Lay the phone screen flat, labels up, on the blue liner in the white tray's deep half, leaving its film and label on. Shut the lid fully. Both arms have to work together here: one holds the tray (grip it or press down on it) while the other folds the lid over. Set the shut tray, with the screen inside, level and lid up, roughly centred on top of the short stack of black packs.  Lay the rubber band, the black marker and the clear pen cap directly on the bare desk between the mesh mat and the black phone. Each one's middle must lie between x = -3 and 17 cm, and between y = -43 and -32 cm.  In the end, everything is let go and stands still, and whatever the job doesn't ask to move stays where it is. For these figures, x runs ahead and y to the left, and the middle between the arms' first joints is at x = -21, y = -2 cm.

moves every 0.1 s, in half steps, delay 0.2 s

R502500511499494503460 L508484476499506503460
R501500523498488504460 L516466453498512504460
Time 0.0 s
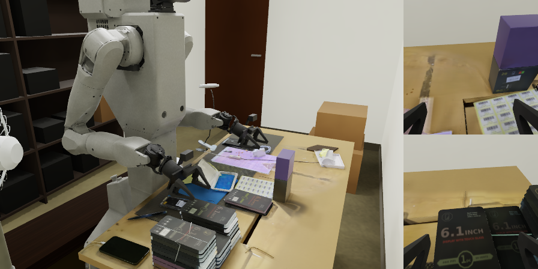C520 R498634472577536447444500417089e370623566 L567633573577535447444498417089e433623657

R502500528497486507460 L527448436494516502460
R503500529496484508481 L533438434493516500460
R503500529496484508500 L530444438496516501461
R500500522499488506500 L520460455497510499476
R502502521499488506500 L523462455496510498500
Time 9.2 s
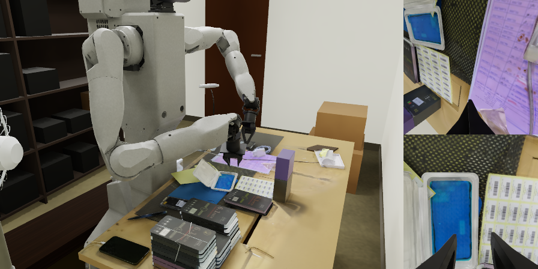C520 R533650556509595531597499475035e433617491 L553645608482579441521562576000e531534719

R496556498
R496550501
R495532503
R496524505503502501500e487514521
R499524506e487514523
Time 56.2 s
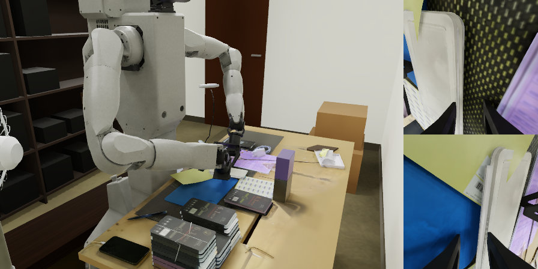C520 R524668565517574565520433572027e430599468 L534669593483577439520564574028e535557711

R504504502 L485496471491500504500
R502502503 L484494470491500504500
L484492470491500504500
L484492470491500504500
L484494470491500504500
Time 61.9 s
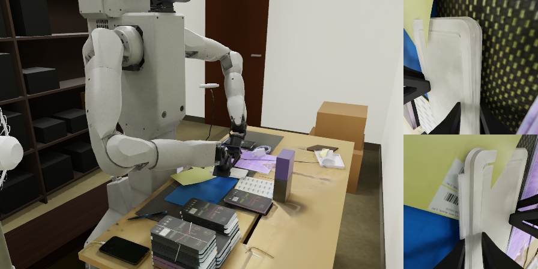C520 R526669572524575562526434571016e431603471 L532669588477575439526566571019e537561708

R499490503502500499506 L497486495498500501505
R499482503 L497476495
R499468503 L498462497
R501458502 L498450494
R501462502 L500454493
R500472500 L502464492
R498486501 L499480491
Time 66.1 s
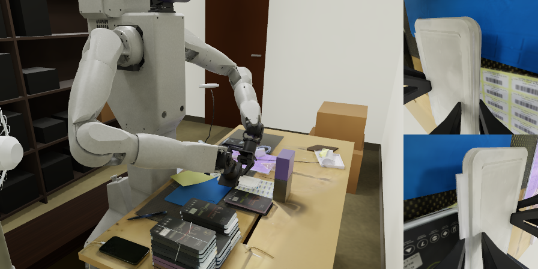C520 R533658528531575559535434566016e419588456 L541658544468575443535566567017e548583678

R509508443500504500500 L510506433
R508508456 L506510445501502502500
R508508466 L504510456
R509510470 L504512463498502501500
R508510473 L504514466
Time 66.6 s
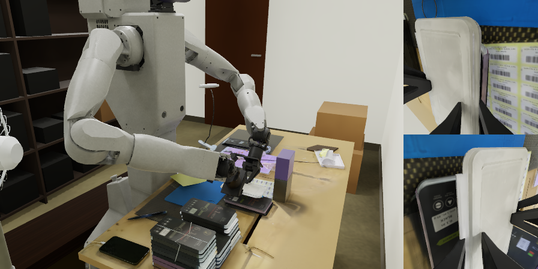C520 R535659515534575557537433565016e418585454 L543659530467575443537566566017e549589666

R505508479500502500500e510484490 L502512472
R505506487e512484489 L503512479
R505506489 L504510481
R509504489 L505508479
R507508493 L503512483
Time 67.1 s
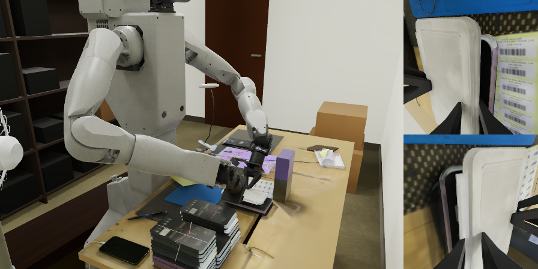C520 R535662510534575557538434565016e418583453 L544662525466575443537567565017e549592660

R506506498 L500512490
R505506504e514490495 L501514494
R505506507e515488494 L500514500e506496491
R502504506 L501510497e507494493
R508496504 L505502494
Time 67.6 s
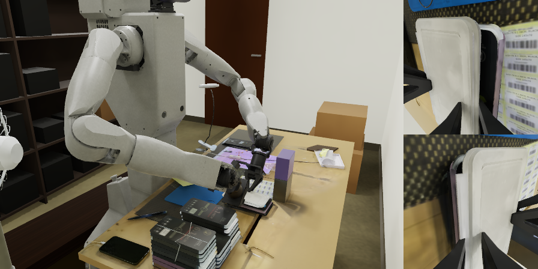C520 R536664508534574557538433564016e419582453 L544664523466575443538566565017e549593658

R507498507 L502506499
R505498507 L500506500
R505498507 L500506500
R505498507 L499506498
R505498507 L499506498
R505498507 L498506501
R505498507 L497504499
R505498507 L499504498
R505496507 L500506500
R505498507 L499506498
R505498507 L499506498
R505498507500500500516 L500504500503500501516
R505496507500500500516 L500504500503500501516
R503498505500500500510 L501508502502500499510
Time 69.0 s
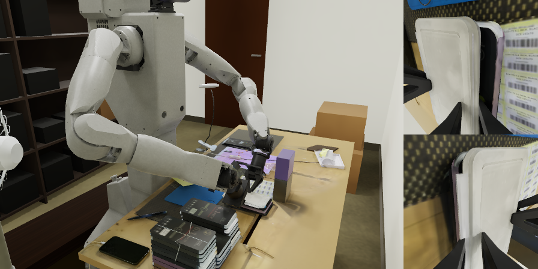C520 R536664508534575557538434565019e420581452 L544664523466574442537567564019e550592658

L506512508
L506512508
L505510507
L506508505
R497496492 L508502512
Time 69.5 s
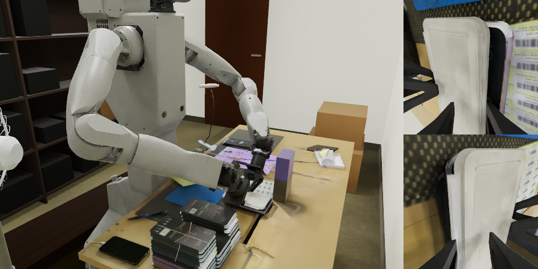C520 R537664509534575557537434565031e421581452 L544663521465574442537568563032e550592657

R491494487 L511498517
R487490477 L515492521503500498500
R482490466494500502500 L515488526
R485488467489500505500 L512486525509500496500
R488486465486502507500 L515482521512500492500
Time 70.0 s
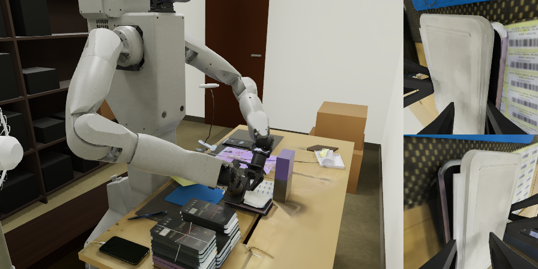C520 R535661511533573560536432563031e420580451 L544662524465574442537568564032e551590659

R488476472478504510500e499466481 L508468536517500489500
R481470479471504515500e502464482 L496460554519500489500
R488476482480502509500 L498474547514500493500
R489488488483504507500 L499488552511498495500
R481500486476508511500 L490494567514498495500
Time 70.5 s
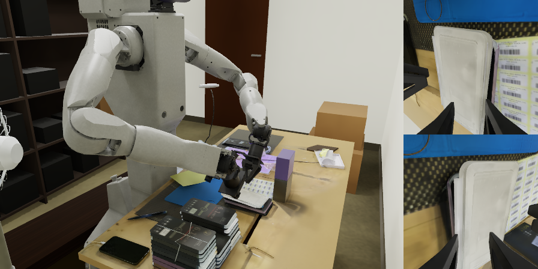C520 R531656511526583549542444572031e420576449 L542653531468581450540559570032e553586664

R474496498475506512500 L472488580515500497500
R486494497484502508500 L491496557511500498500
R486498493484504508500e498508504 L498506562512500499500
R478502493476506511500e500512507 L500510575516500499500
R472500505475506512500 L490506589518502498500
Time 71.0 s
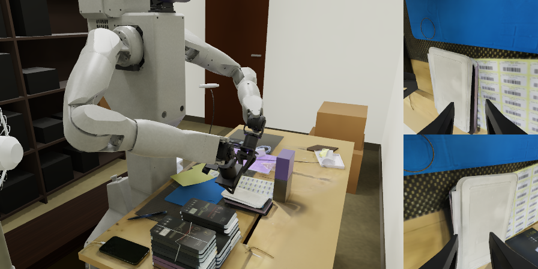C520 R528655512522591536548458577031e421574448 L539651542470584455540554574032e553580672

R475506510485502510500 L501508565513500498500
R472516505485502510500 L507510563513500498500
R465522495479504512500 L506514573514502500500
R458524499476502514500e496524512 L504516587516504499500
R467520501484500508500e492524513 L510516571513502498500
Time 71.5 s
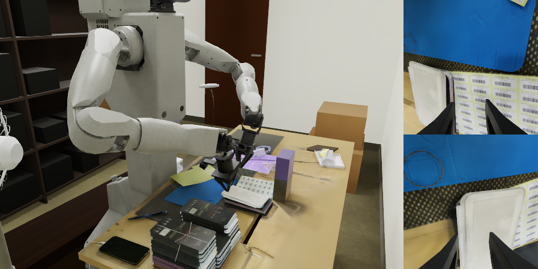C520 R522655515514597520555475580031e424577450 L537651556469588464541546578032e551575681

R465524509487502509500 L510514568515502497500
R457528500482502512500 L506512576516502499500
R451532499477500513500 L502512585517502500500
R472520498486500507500e493526514 L508512569513502498500
R479514497489500505500e487526513 L510512568513502498500
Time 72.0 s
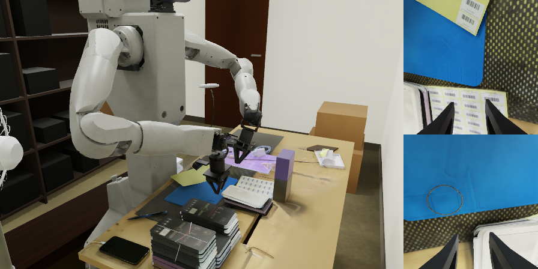C520 R513660518506599509556490582031e424581452 L537653570468591473543539581032e549570688

R477516491490502507500 L507512578516502499500
R474518491490502507500 L503514590519502499500
R488512489492502503500 L504512570513502498500
R494506485494502502500 L507512568513502498500
R495504482494502502500 L506510576516502499500
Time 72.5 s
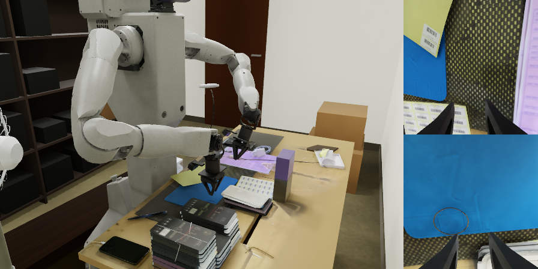C520 R509662521502600503556497583031e423585455 L538655586468593483544531585032e547564696

R495506482494502502500e487512506 L504510587517502500500
R498506482494502502500e487512506 L504510570513502498500
R494508485 L507510570513502498500
R494504487 L507510578516504499500
R499500488 L503512590517504500500
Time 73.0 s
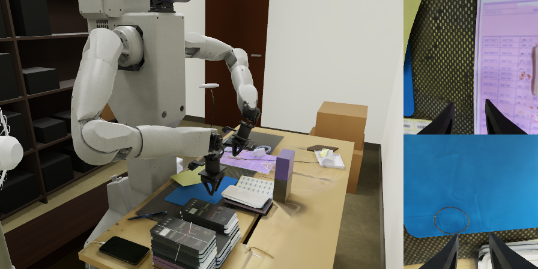C520 R508663521502600502556498583031e423587456 L538657601467594491545523586032e544558702

R502500492 L505510572513502498500
R502500496 L507510570513502498500
R502500496 L506510576516502499500
L504510587519502499500
L505508572515502497500
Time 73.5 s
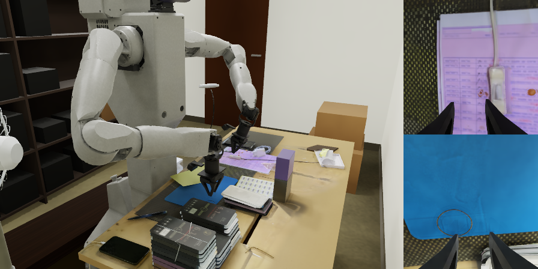C520 R508663520501600500556499583031e422587456 L538659616466594501547515587032e540553708

L508506565513502498500
L506506562512502499500
L504506560512502499500
L504508555512502499500
L507506549511502498500
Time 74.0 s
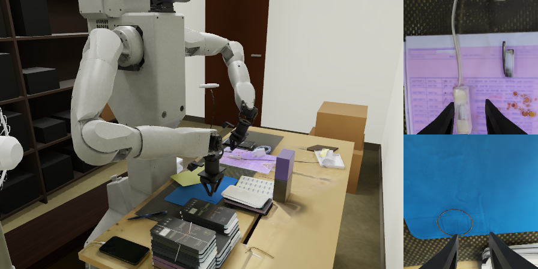C520 R508663520501600500556499583031e422587456 L538660628466594509548509587032e538549711

L507504539508502497500
L504504534507502500500
L505504533507502500500
L504504531506502498500
L504502531506502498500
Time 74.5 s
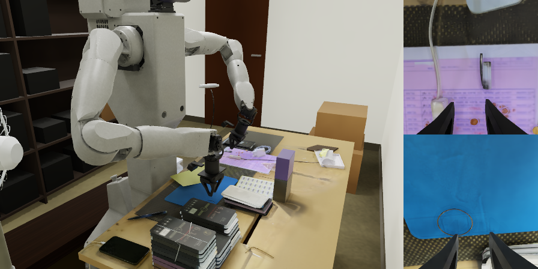C520 R508663520501600500556499583031e422587456 L538661635466593514549505587032e536547713

L505502533509502499500
L504502527507500500500
L504502519
L504502517
L504502517
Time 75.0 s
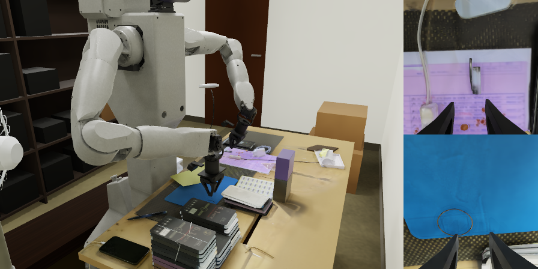C520 R508663520501600500556499583031e422587456 L538662638466593516549503587032e536546714

L503500515
L502500511
L502500506
hold
hold
